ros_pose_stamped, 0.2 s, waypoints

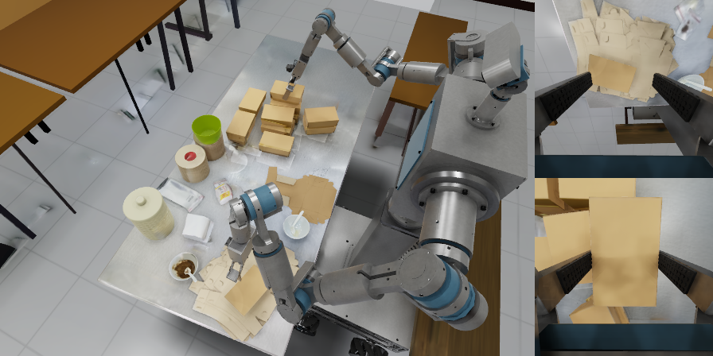R 621 -419 144, 30 4 -95, 13 -99 0, 88. L 413 399 183, 1 0 -100, -3 -100 0, 93. Camera 225 642 1105, 24 -50 -83, -91 -42 0
right_pose: {position: {x: 0.6215, y: -0.4188, z: 0.1443}, orientation: {x: -0.986, y: -0.065, z: -0.155, w: 0.010}}
right_gripper: {position: 0.0881}
left_pose: {position: {x: 0.4127, y: 0.3991, z: 0.1834}, orientation: {x: 1.000, y: -0.013, z: 0.007, w: 0.002}}
left_gripper: {position: 0.0930}

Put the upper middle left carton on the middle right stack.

right_gripper: {position: 0.0934}
left_pose: {position: {x: 0.4127, y: 0.3992, z: 0.1832}, orientation: {x: 1.000, y: -0.013, z: 0.006, w: 0.002}}
